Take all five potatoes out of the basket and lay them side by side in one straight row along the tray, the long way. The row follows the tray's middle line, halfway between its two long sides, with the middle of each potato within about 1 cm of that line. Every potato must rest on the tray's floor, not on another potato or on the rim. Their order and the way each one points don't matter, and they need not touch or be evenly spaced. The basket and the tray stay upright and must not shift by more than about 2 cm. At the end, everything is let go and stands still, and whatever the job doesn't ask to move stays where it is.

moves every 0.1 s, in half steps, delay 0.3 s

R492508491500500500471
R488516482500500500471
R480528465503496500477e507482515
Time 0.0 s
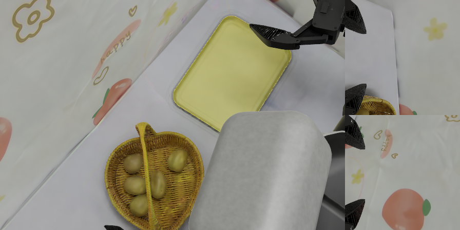C579 R535689343410527533534501594093e647650256 L450755231441556557570502571093e545685138

R474538454506492501490e511480527
R470568434507484497500
R468578428515478496500
R462586420519472495500e510538551
R459594417523468494500e511544568
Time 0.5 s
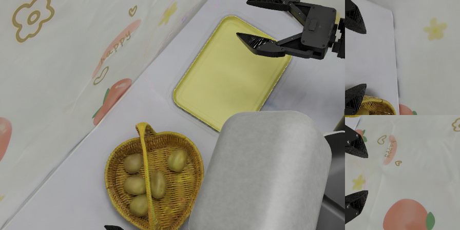C579 R530696335408526530530495595064e648649259 L450755231441556557570502571093e545685138

R454598414525464493500
R446594420525466493500
R437588422527468491500
R433586423527466491500
R431576424527462489500
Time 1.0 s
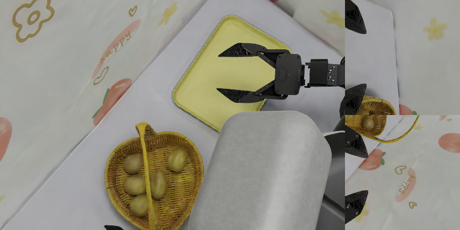C579 R520719314405529510501471596064e648662270 L450755231441556557570502571093e545685138

R434572427528460487500
R440556432527460486500
R448552439526460484500
R452536444527458486500
R457536450527458483500
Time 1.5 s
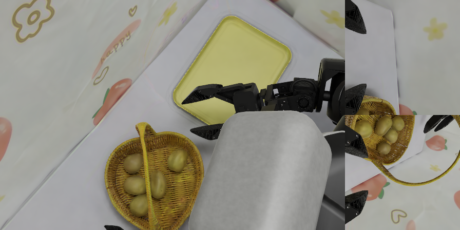C579 R505741295410541487466450580064e641681285 L450755231441556557570502571093e545685138

R456532455529462482500
R455530460532464482500
R454526462532468482500
R452528469533472481500
R456524474530478483500
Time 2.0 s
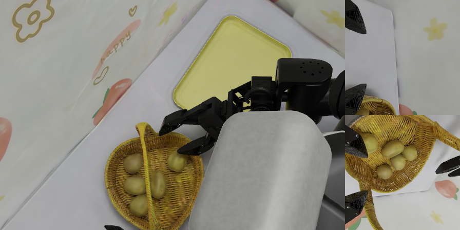C579 R495754282428563471432443546064e627696299 L450755231441556557570502571093e545685138

R458518480527484489500
R469516487519490492500
R476514489515492493500
R488508494507496497500
R495500497
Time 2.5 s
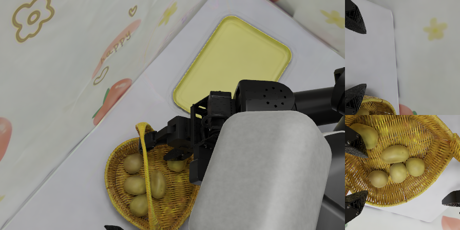C579 R486761277445581478416447515064e608708301 L450755231441556557570502571093e545685138

hold
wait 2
R494506499505498496500
R487512497511496494500
R475518492517494492500
R473524489521494491500
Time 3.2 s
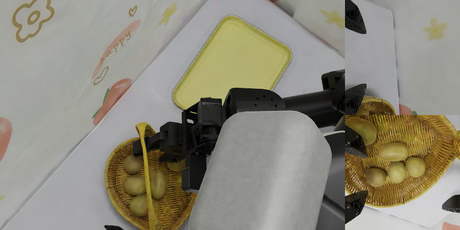C579 R484763276448583481415449510064e602711300 L450755231441556557570502571093e545685138

R470524488519494492500
R472528491517494492500
R473526496513496494500
R478524495510498497500
R486518496506498498500
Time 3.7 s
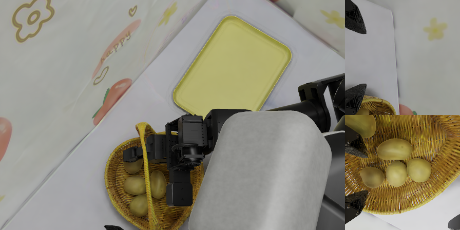C579 R478769275455589493411455499064e592715297 L450755231441556557570502571093e545685138

R490514498
R492506499502500499460
R496500498500500500460e492500509
R497498497500500500460e496498511
R502500499500498500460
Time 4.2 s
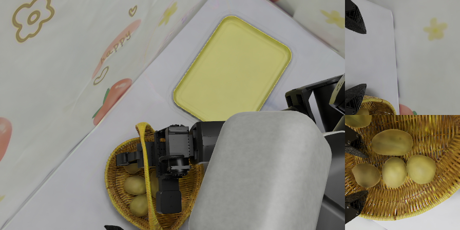C579 R474774275458591498410458495060e585717295 L450755231441556557570502571093e545685138

R500500500500500500460
R500500500500500500460
hold
hold
hold
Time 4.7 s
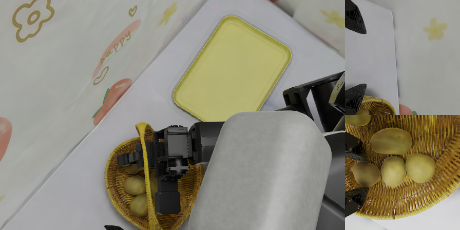C579 R474774274458591498410458495049e585716297 L450755231441556557570502571093e545685138

hold
R506488501
R513474500497500503490
R527456501487500506490
R543446506477502506490
R556438519470506511490
R567438526466510512490
R578446543474518506490
R578448555480524501490
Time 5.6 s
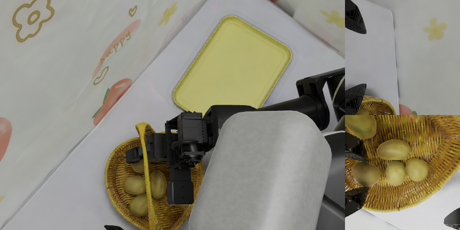C579 R481764275454588487411454501049e594713301 L450755231441556557570502571093e545685138

R580458564491532495490
R578466578501536489490
R581478581506538485490
R581486594512540483490e548472467
R581498594507538484490e546470468
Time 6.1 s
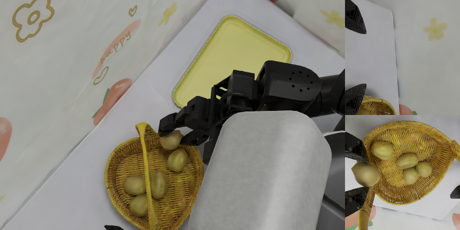C579 R500752288449584482416455529049e618701306 L450755231441556557570502571093e545685138

R578506597506536488490
R579516601505532491490
R579524601504530492490
R581532604505532491490
R581536604504532492490
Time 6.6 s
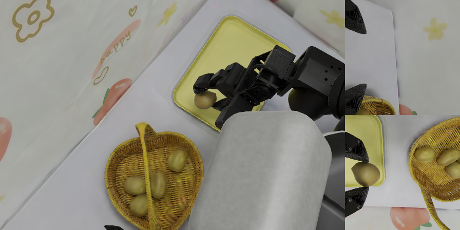C579 R520751313458591504425463554049e630692301 L450755231441556557570502571093e545685138

R579540601504534492490
R580542605506536488490
R571544594504536486490
R562542589507538487490
R544538570507530489490
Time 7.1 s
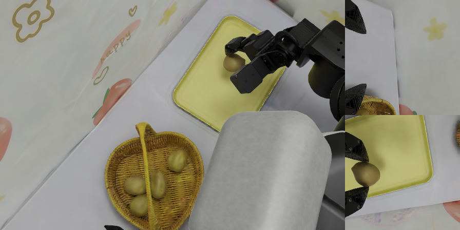C579 R540760339468593518441466573049e637685296 L450755231441556557570502571093e545685138

R530538550505524491490
R520532535503516495490
R509528518500508497490
R505516509
R500504503
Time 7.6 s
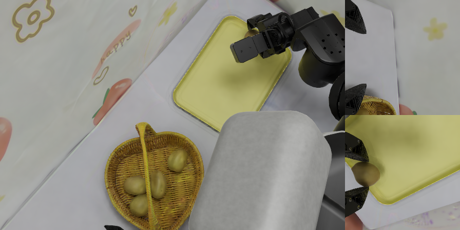C579 R553770357484594529459467585049e632691297 L450755231441556557570502571093e545685138

hold
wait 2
R503504500
R509510498
R509510495502502499514
R506504498500502497514
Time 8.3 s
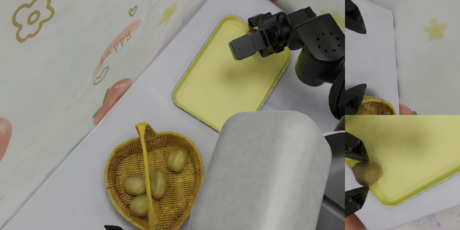C579 R554773359486594530461467586049e631692297 L450755231441556557570502571093e545685138

R500502497499500498511
R498500501500500500505
hold
hold
hold
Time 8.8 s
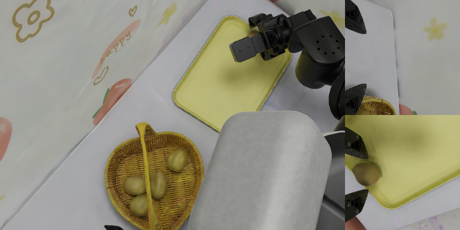C579 R555774358487594530462467586061e631692296 L450755231441556557570502571093e545685138

hold
R499486493498498501500
R499474486497498503500
R488458466490492510500
R480450449485488517500
R469446430479482522508
R457448411473476524508
R446454405475476523506
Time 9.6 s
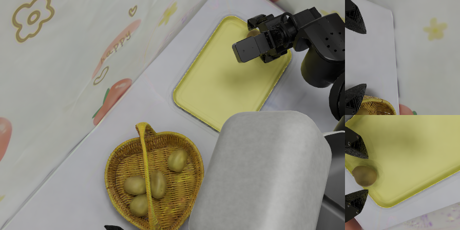C579 R553768353481595525460469586061e634690295 L450755231441556557570502571093e545685138

R440460400478476520500
R433468392480476516500
R431474389483476514500e494504518
R423480385486476514500e487514528
R424486387487476513500
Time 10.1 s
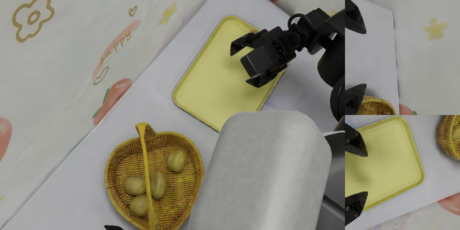C579 R539757329460591497447479582069e638686289 L450755231441556557570502571093e545685138

R420490385487474513500
R418494386488474514500
R420500388490476516500
R424506389488476517500
R425512394488476514500
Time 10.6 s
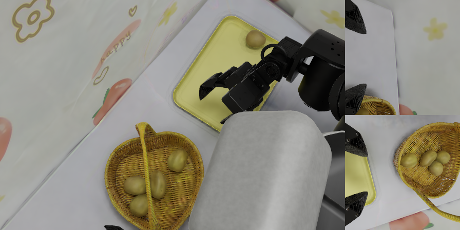C579 R520754300452585477432481571069e632691294 L450755231441556557570502571093e545685138

R429516403490476513500
R428522404492474512500
R427530407492476509500
R435530419495478507500
R443530433498480504500
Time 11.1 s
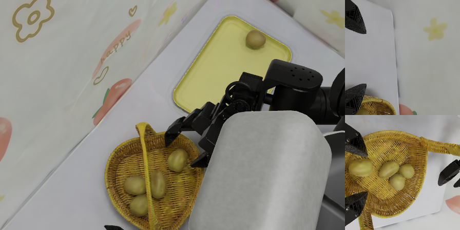C579 R501757274449575459421477557069e619703295 L450755231441556557570502571093e545685138

R458524451498486501500
R468518464498490501500
R483510483
R495502494
hold
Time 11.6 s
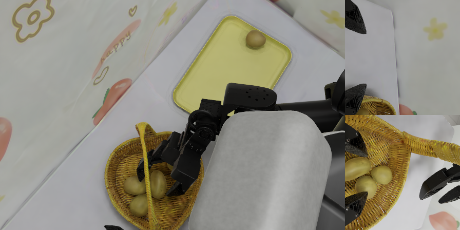C579 R487764256454572448413476544069e603712294 L450755231441556557570502571093e545685138

hold
R491504489
R485512481498496501500
R481520474498494501500
R477524472500494500500
R477524472
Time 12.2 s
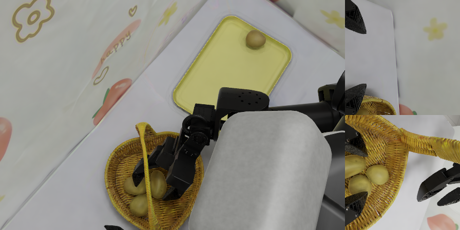C579 R485766254455572447413476542069e600714294 L450755231441556557570502571093e545685138

R480522478
R486520483
R489516486500498500500e480502511
R490510490e484502515
R493508495
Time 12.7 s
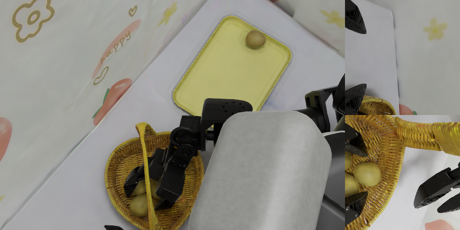C579 R480772248456571445411476539069e593716292 L450755231441556557570502571093e545685138

R499504496500498500460
R500500497500500500460
R500502500499500498460
R501504502499500498460
R501504502500500500460
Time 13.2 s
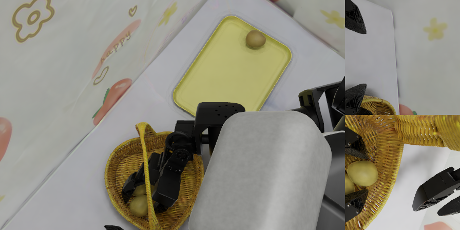C579 R478774246456571445411475538055e591716293 L450755231441556557570502571093e545685138

R504504502500500500460
R504504502
R503502500
R503502500
hold
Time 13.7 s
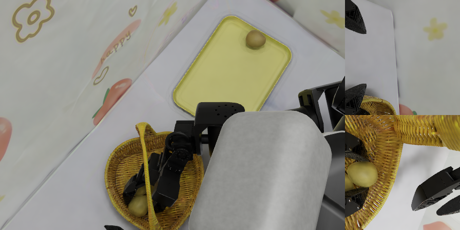C579 R477774246456571445411475538050e591716293 L450755231441556557570502571093e545685138

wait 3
R507492505
R512480508498502501490
R512468511495506504490
R511460507493506508490
R512450508492508512490
R516446513490510513490
R524440524488516514490
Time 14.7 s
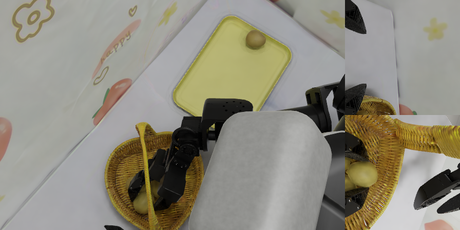C579 R481771248455570445412476541050e596714294 L450755231441556557570502571093e545685138

R533434535487520516490
R543440550489522512490
R544448564491524508490
R551458585496524501490
R558468600499526496490
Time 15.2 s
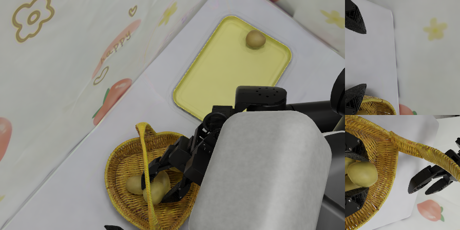C579 R488758255441560446421471555050e612707294 L450755231441556557570502571093e545685138

R559480612501528494490
R562490612502526493490
R562498612502526493490
R561502610500526497490
R565514612500528497490
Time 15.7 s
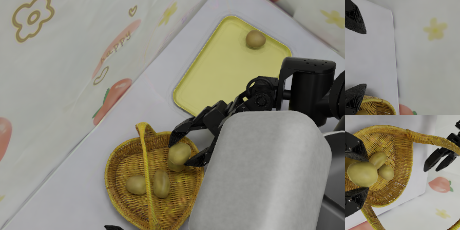C579 R503752279431560459436475573050e631693294 L450755231441556557570502571093e545685138

R569524614500530497490e528460475
R567532608500534497490e522470470
R568540607502538496490
R562544596502540496490
R554548590503540495490
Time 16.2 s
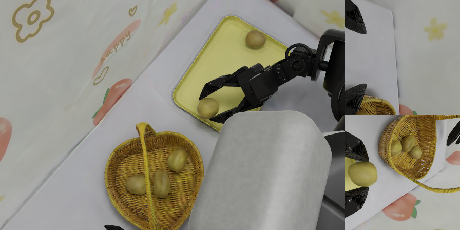C579 R520756308426563477455478586050e641681289 L450755231441556557570502571093e545685138

R540544568502532496490
R529540551500526497490
R510530535502516499490
R501524520501510502490
R492510509
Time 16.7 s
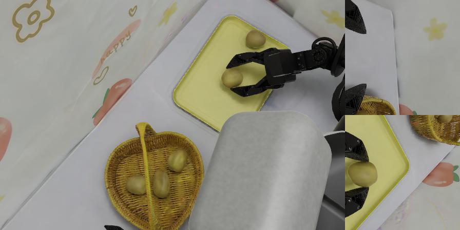C579 R536769330427568502483478596050e641680281 L450755231441556557570502571093e545685138

R491500502
R487492500
R488492502
R488492502
R487492500
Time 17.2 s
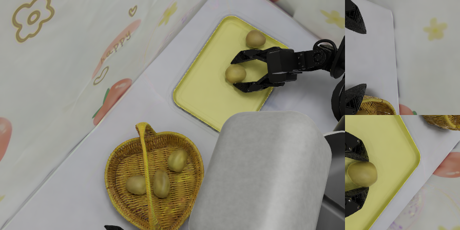C579 R539774333428569507489478597050e640683280 L450755231441556557570502571093e545685138

R492494499
R494494499
R496496501
hold
hold
hold
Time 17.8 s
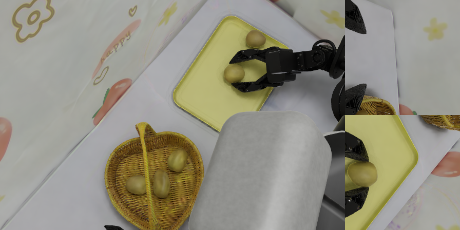C579 R537774333427568508489478597050e640683280 L450755231441556557570502571093e545685138

hold
R500506500
R500514500
R503512500502500499514
R503506500500500497514
R502502499499500498512
R500502497500500500506
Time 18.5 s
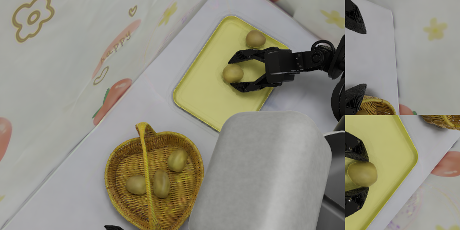C579 R537775334427568508489477597050e639684280 L450755231441556557570502571093e545685138

hold
hold
hold
hold
R506488498
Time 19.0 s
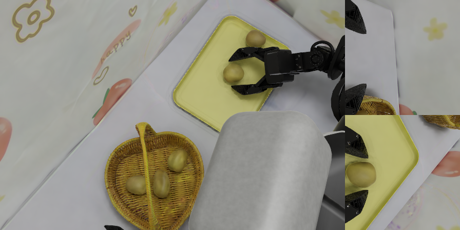C579 R537775334427568508489477597063e640684280 L450755231441556557570502571093e545685138

R508476494497500500500
R510452487491500502500
R511434481488498504500
R504414473475498507500
R501402466462498507500
R490402465457498507500
R481412461454496506500
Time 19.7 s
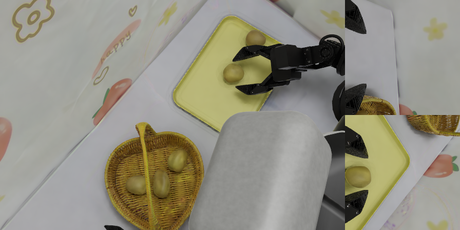C579 R538764330426567501489486598063e642679278 L450755231441556557570502571093e545685138

R467422460454496504500
R460432460455498498500
R450446458462496492500
R447462460472494487500
R440476458482492484500
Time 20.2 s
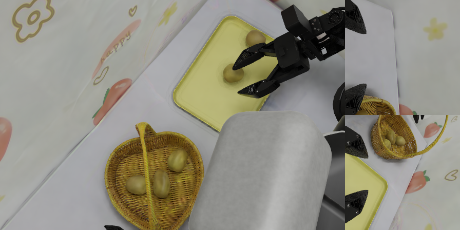C579 R534743318424558472489530595063e644676284 L450755231441556557570502571093e545685138

R437490453488490482500
R430502441498486481500
R424514438506482482500e405562592
R429520434511478488500e406548584
R439530441517478489500
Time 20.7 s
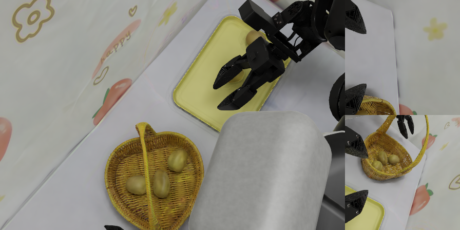C579 R522739305436563456493552585063e633686303 L450755231441556557570502571093e545685138

R443536433519480492500
R436534431520480499500e411542523
R439542428522484502500e429528514
R445550429524488504500
R440550420517500512500
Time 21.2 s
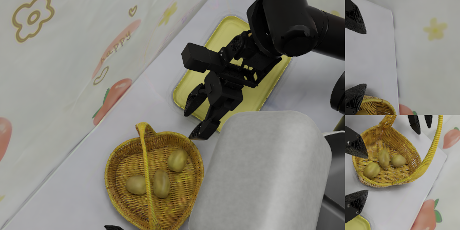C579 R506747290451576457485541590063e610701315 L450755231441556557570502571093e545685138

R436552418515510519500
R461548426508512517500e515512465
R478538438501512514500e523504471
R488532466500512510500
R495524471498510507500
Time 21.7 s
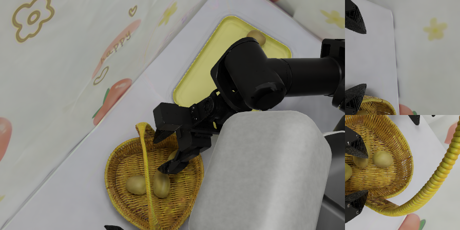C579 R488759274442577474483520596063e600708311 L450755231441556557570502571093e545685138

R497512484500506503500
R505508491
hold
hold
hold
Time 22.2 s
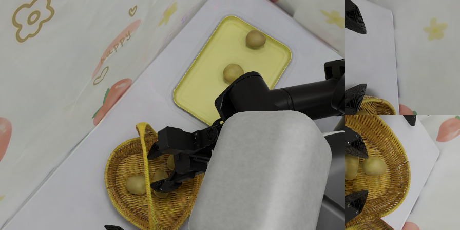C579 R484765267434572479490518598063e604709305 L450755231441556557570502571093e545685138

R495506494500504503500
R488512489499510508500
R488520479496514511500
R487526474497518513500
R487528474497516513500
R490528472495512509500
R489526480497510505500
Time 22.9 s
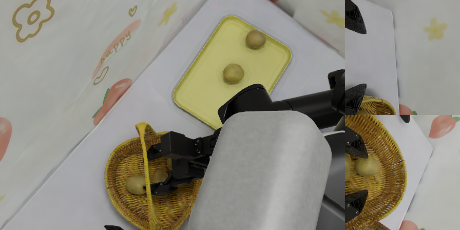C579 R480766266427566486497518598063e606709301 L450755231441556557570502571093e545685138

R486524483497510505500
R488518489498506504500
R495518491
R496508495500500500460
R496500498501500502460
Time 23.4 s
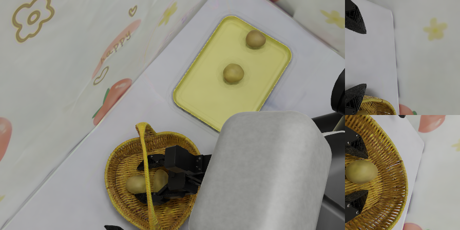C579 R476772261420560492506521598063e607711292 L450755231441556557570502571093e545685138

R496498501501500502460
R498498501500500500460
R498498501500500500460
R498498501500500500460
hold
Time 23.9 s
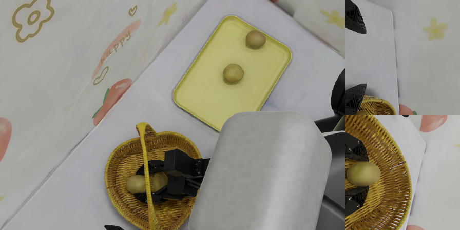C579 R476774260420559493506520598047e607711291 L450755231441556557570502571093e545685138

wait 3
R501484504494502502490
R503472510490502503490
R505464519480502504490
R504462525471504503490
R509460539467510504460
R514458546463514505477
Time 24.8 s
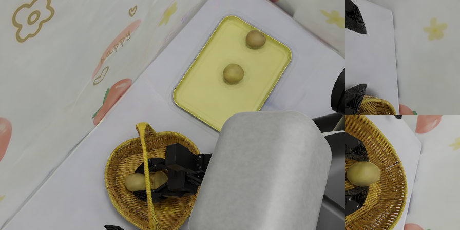C579 R476769261419558489507527596045e609710292 L450755231441556557570502571093e545685138

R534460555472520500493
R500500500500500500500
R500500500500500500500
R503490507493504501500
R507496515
